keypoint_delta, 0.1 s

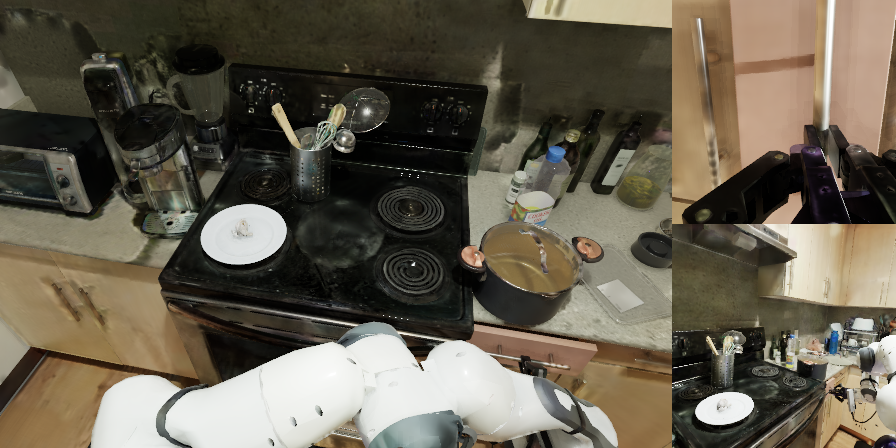R 461 955 522, 15 25 96, 5 -97 25, 12. Camera 877, 0 69 73, 100 -1 0

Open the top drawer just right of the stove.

R481496397505496499504519494
